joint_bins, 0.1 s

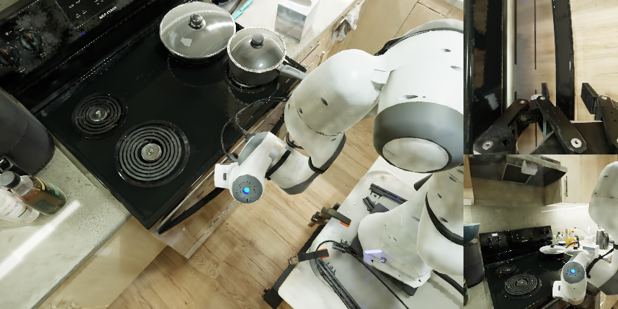R joints 11 25 5 -139 -84 149 12, 456 80 -80, 31 -41 -86, -94 2 -35, 46. Camera 243 397 866, 27 -31 -91, -76 -65 0

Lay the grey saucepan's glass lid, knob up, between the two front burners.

129 120 130 124 136 126 123 134
